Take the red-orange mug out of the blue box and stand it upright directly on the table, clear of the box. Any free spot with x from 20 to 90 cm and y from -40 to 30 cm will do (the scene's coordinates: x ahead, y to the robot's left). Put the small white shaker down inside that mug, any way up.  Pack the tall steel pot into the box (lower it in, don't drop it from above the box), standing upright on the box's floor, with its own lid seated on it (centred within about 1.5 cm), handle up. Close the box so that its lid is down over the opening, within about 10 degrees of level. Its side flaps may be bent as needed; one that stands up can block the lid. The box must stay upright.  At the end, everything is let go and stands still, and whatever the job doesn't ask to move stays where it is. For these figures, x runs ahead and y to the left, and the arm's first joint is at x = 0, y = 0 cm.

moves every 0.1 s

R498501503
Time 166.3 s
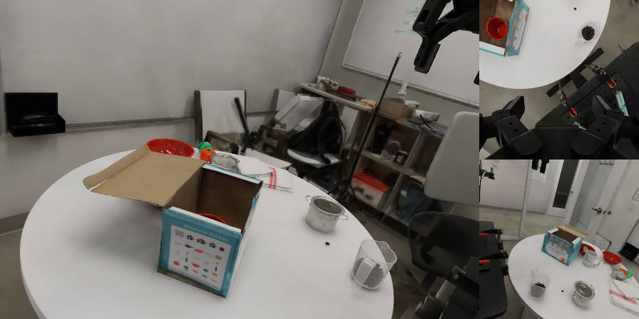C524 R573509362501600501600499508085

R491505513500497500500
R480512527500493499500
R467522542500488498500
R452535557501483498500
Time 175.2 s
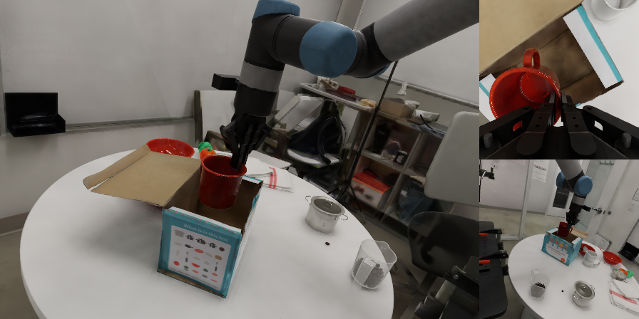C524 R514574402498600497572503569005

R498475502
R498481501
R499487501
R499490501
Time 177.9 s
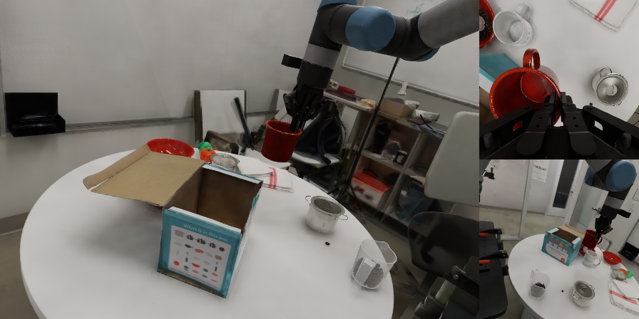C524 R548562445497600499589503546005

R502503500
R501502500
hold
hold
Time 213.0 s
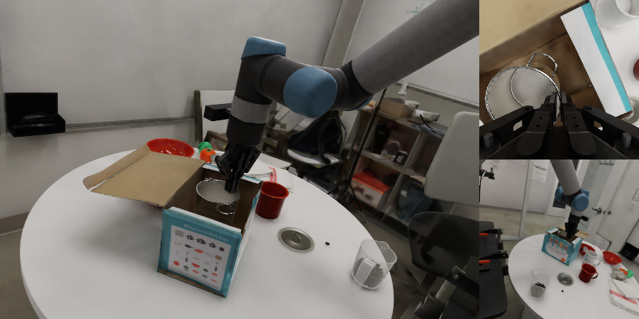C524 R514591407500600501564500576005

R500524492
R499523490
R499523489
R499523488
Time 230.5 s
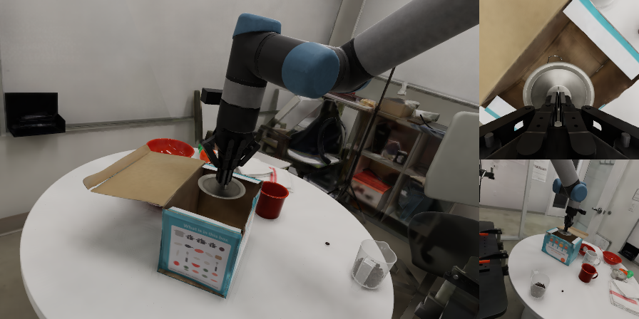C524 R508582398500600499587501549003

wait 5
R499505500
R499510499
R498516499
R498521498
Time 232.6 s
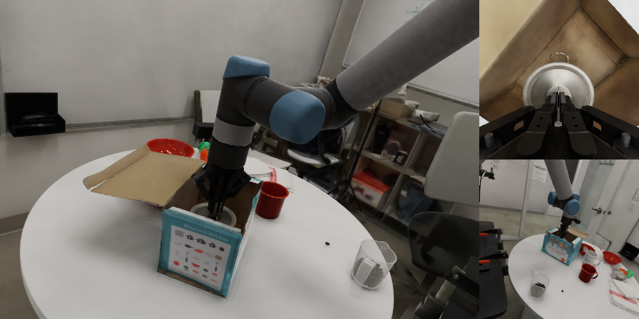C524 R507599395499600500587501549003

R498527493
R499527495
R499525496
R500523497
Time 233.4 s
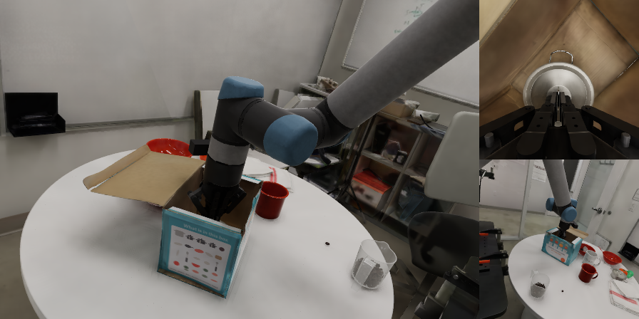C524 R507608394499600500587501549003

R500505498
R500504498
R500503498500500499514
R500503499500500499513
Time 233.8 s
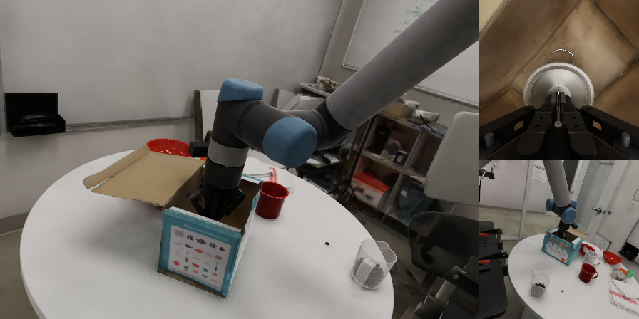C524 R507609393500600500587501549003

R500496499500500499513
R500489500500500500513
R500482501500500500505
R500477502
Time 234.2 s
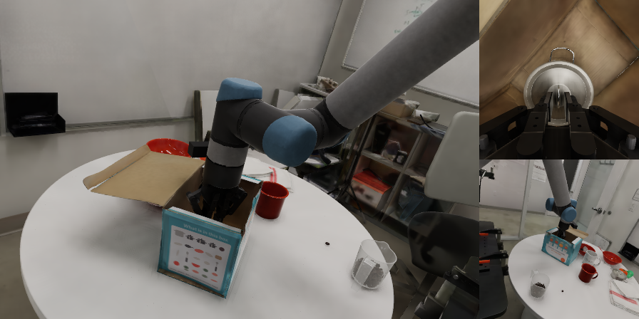C524 R507608393500600499587500549016

R500474504
R501472505
R501472508
R502472510
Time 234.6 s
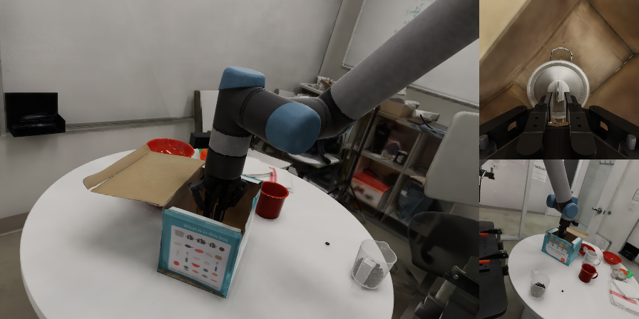C524 R507603393500600499587500549016

R503472512
R503473513
R503473514
R503473514
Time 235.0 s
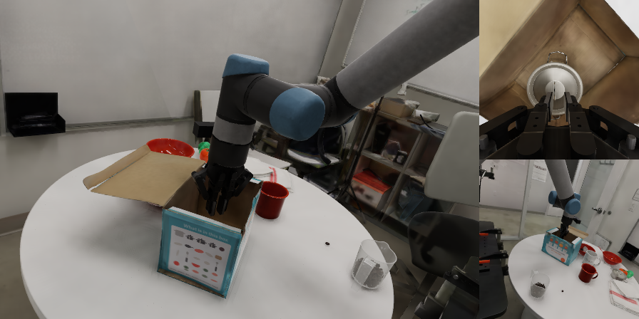C524 R508598395500600499587500549016

R503472513501500500484
R503472512501500500484
R503471510501500500484
R502471509
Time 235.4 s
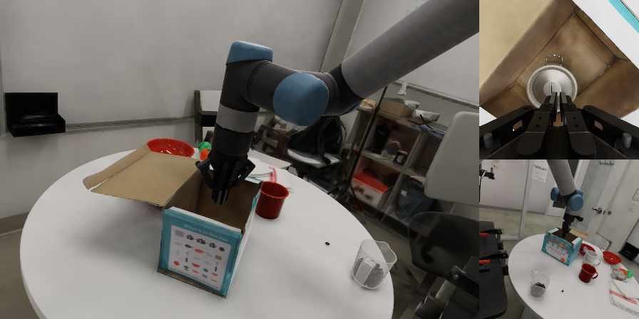C524 R508593397501600499587500549006

R502470507500500501494
R501470506
R501470504496503503500
R500470503493505505500
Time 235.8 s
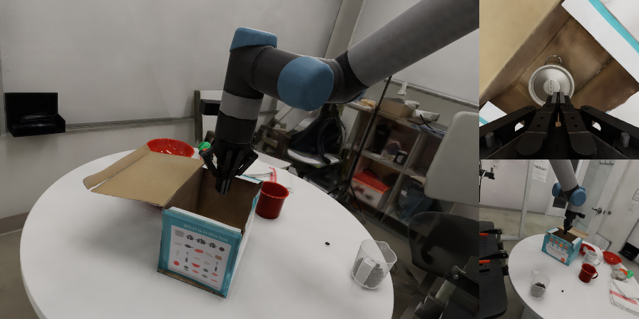C524 R509586398500600498587501549001

R500470502488509508499
R499469502484511510499
R499475502486510509499
R499481502490507507499
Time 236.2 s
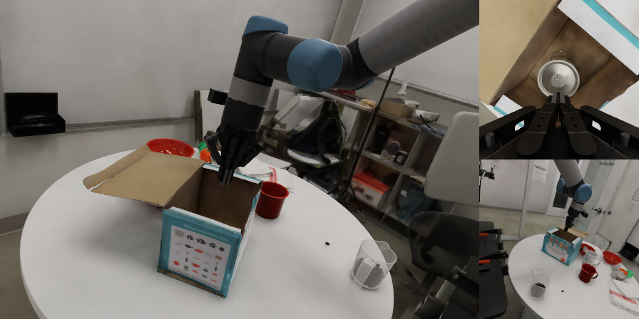C524 R508581398494599488590510542001

R500486502494504504499
R500490502498502502499
R500492503
R500493503
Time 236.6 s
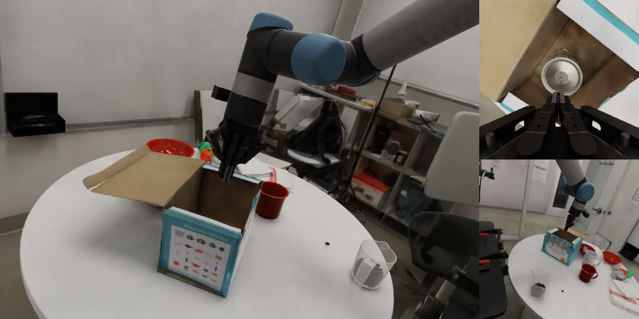C524 R508579398491598483591515539001

R500494503
R500496502
R500498501
hold
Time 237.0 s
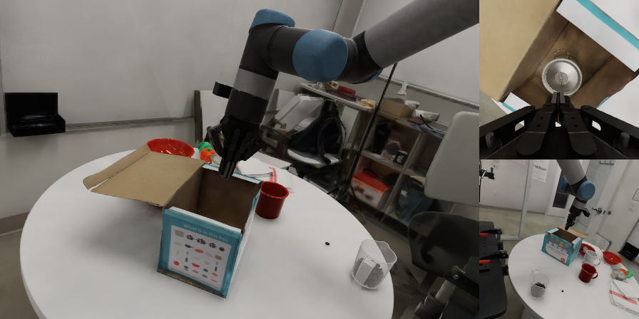C524 R508578399490598484591515538001

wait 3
R498502502498501501499
R491503510495503502499
R482506521490505505499
R472508535484508507499
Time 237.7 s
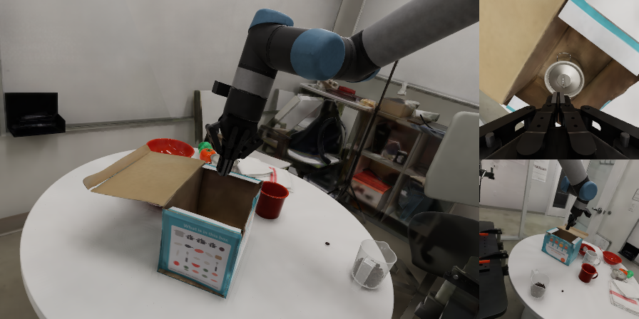C524 R506578401488597481591518536001

R463510549478512510499
R458511561473515513499
R456511571470518515499
R458510577468521516499
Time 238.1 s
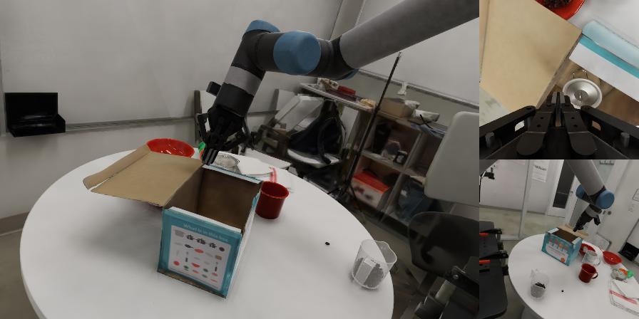C524 R496580415476590464592533520001

R463509580468522517499
R469507579469522516499
R476506574472521515499
R483505564477518513499
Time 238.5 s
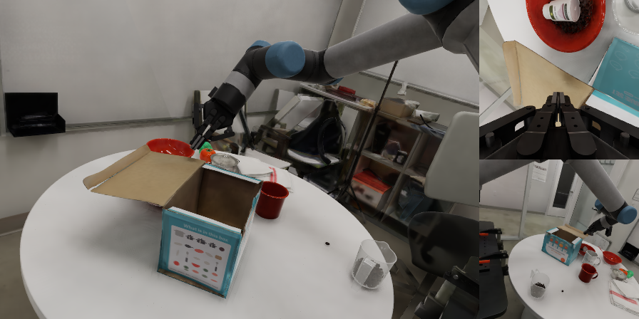C524 R488581434457574449588547494001

R489505548482514510499
R494504531488509506499
R498504518493505503499
R499504509496503501499
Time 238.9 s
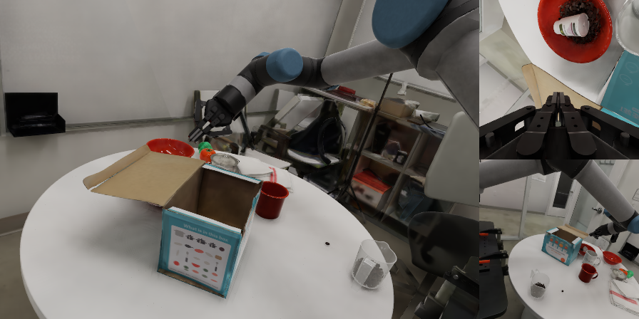C524 R486581443447565446584551481001

R500504504
R500505501
R500505500
R501504499
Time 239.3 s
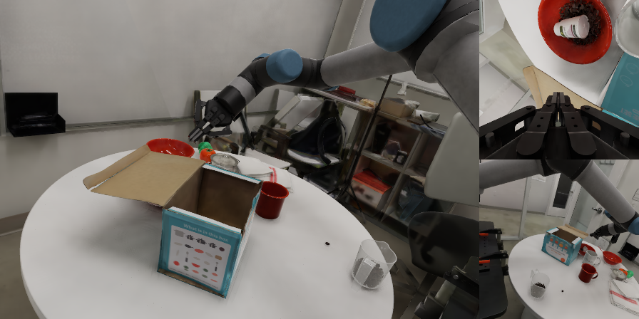C524 R486581444447565445583551479001

R501503499
hold
hold
hold
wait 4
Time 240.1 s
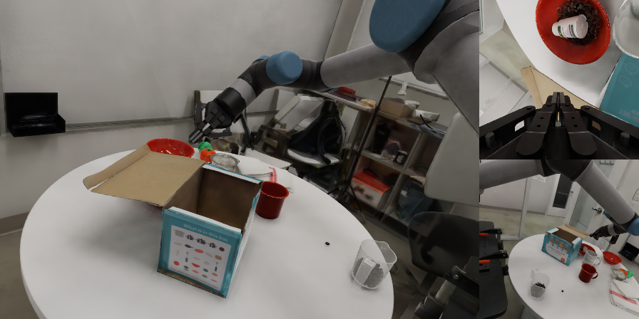C524 R486582443447564445583551479001

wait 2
R498505500
R498510499
R497516498
R496521497
R496523496
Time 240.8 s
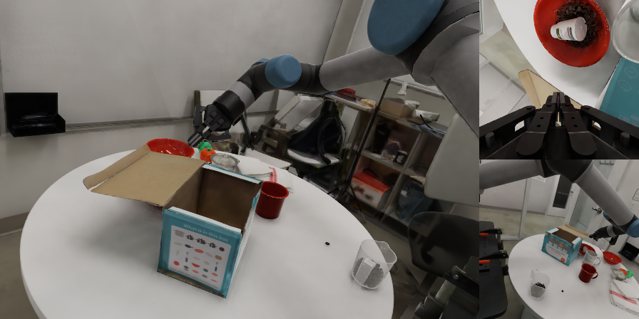C524 R486585443447565445583551479001

R495525495
R495525495
R494525494
R493525492
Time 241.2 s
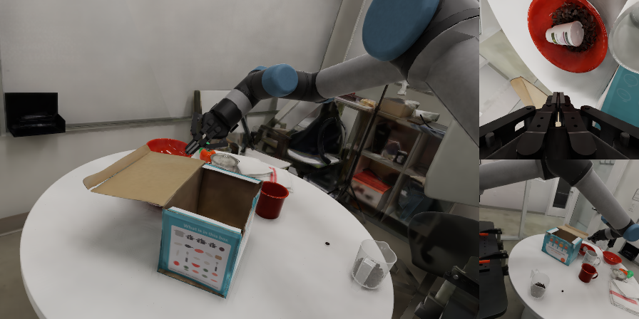C524 R485590442447565445583551479001

R491524491
R489522489
R488521487
R487519486
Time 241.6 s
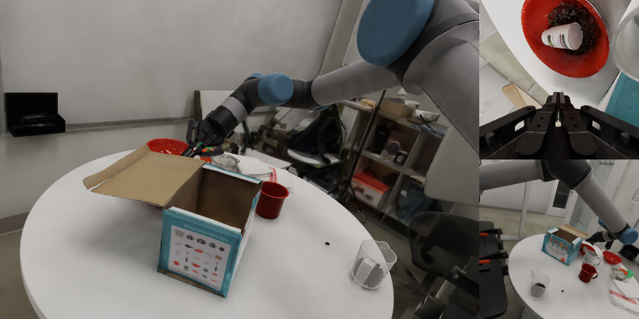C524 R483595440447565445583551479001

R486519486
R486513486
R487508487
R490499490
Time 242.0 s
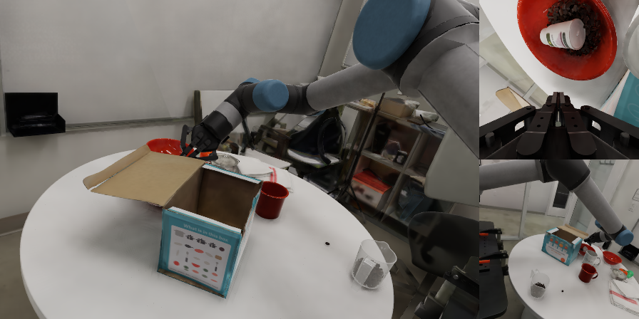C524 R480598438447565445583551479001

R492491492
R495485495
R497479496
R500476497
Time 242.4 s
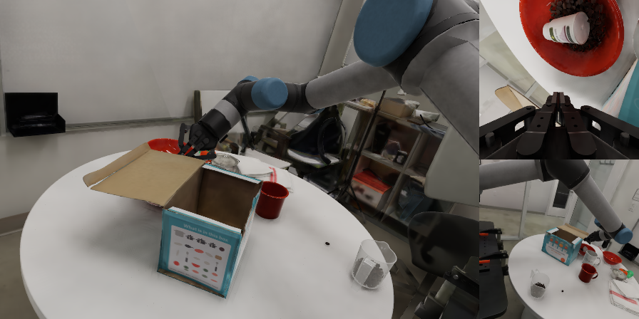C524 R479596436447565445583551479001

R502475497
R505474496
R507475496
R509475496
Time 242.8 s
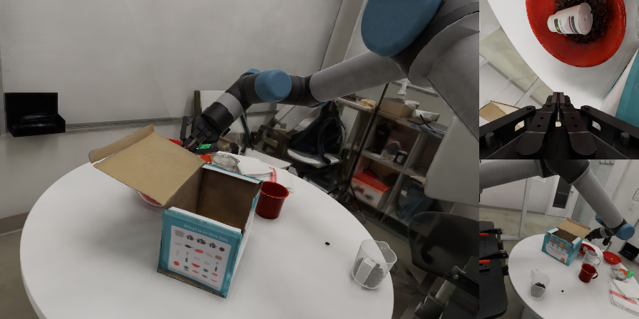C524 R480591435447564445583551479001

R511476496
R512476496
R513477496
R514478496
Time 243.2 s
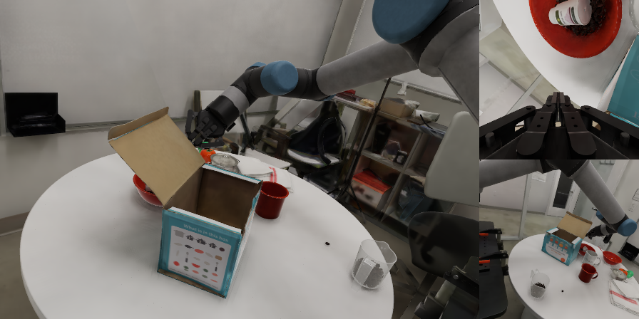C524 R482585434447564445583551478001

R515478496
R515479496
R516479496
R517480495
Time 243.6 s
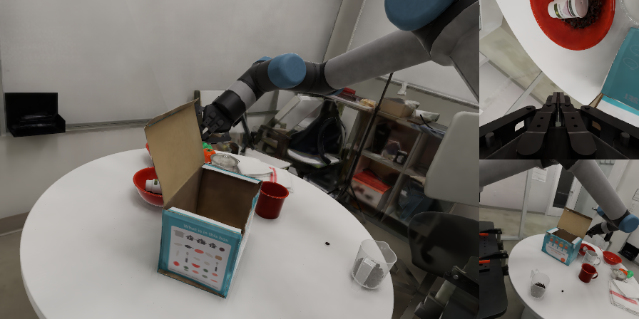C524 R486581433447564445583551478001

R517481495
R518481495
R518482495
R518482495
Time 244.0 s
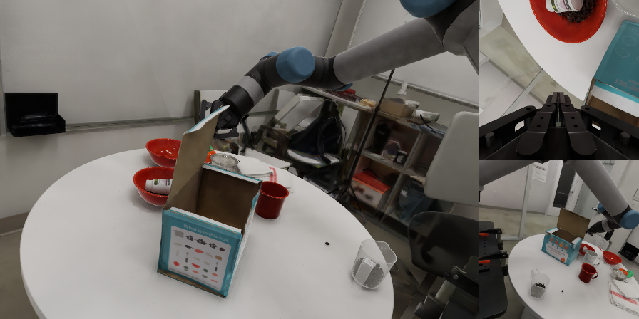C524 R490577432447564445583551478001

R519482495
R519482495
R519482496
R519482496
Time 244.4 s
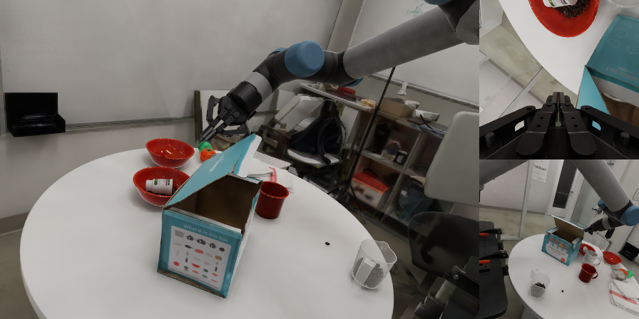C524 R494573431447564445583551478001

R518482496
R518482495
R518482495
R514481496503496501499
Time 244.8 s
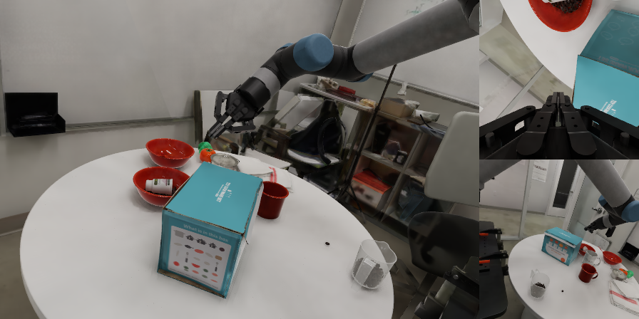C524 R499569430447564445583551479001

R510480497505493501499
R507480499508490502540
R504479500509488502540
R502478500510487502540
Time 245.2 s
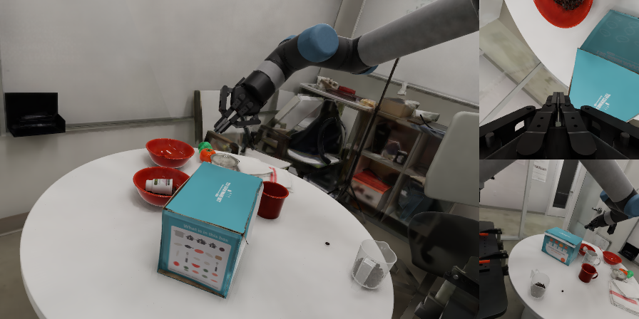C524 R501565429449566445584553487007

R501478500511486503540
R500482500508489502540
R500486500506492501532
R499491500504495501519
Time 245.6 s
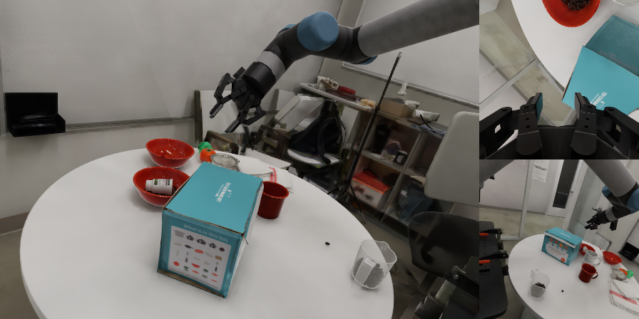C524 R501562429453569445583555498045

R499493500502497500518
R499495500502498500511
R499495501
R499496501
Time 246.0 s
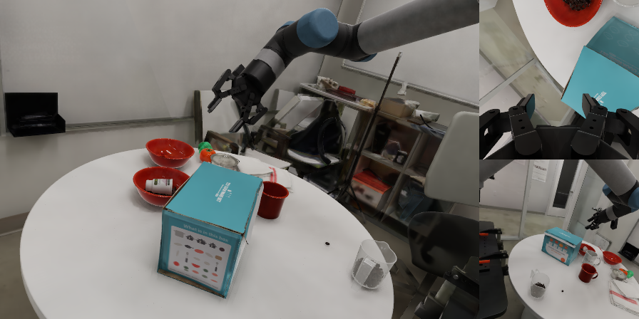C524 R501561429454570445583555500060

R499497500
hold
hold
hold
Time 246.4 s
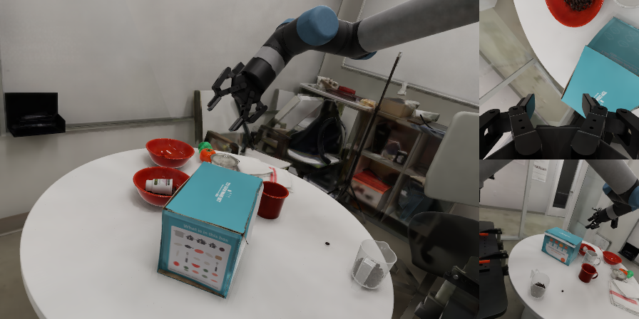C524 R501560429455570445583555501060

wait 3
R500504501501499501500
R498509502504496502500
R495518505509490504500
R492530508516483506500
R488542512522475507500
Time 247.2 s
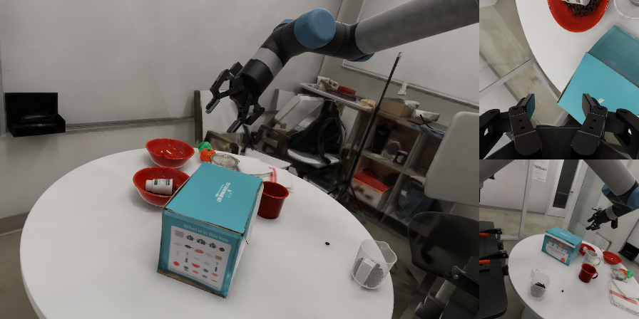C524 R500563430456573447581557511060

R484552516528468509500
R480560519533462510500
R477565522536456511500
R474569524539452511500
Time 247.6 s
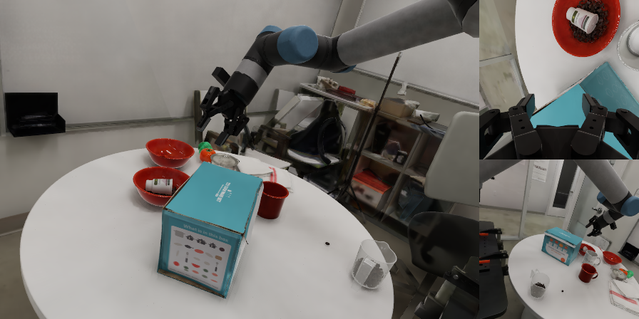C524 R495576434464582456567556549060

R472570526540449510500
R470569527540448508500
R469566527539448506500
R469562526537450505500
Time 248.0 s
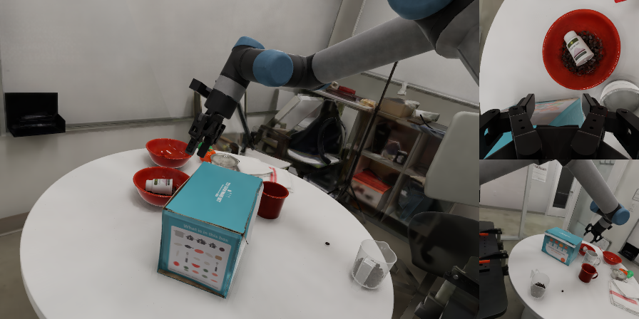C524 R488592441473592472533536587060

R470556524534453503500
R473550521531457502500
R476542518527463500500
R481534514522470499500
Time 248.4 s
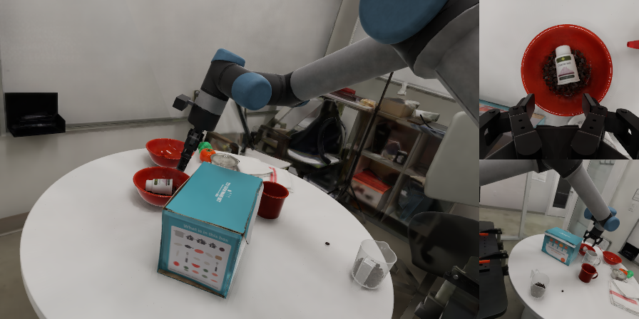C524 R481603446478597489498511599060

R486526510516478499500
R491518506510486499500
R495512503505492499500
R497508501502496500500
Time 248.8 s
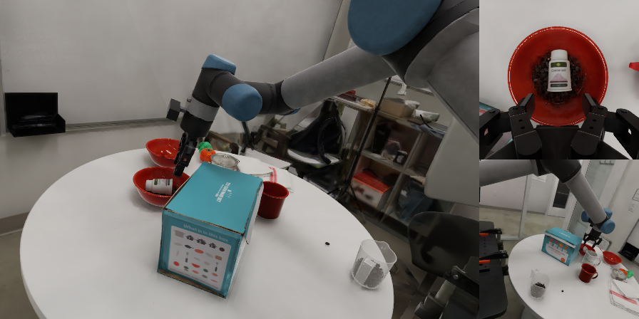C524 R479607448479598496484501599060

R499506500
R500506500
R500505500
R500505499
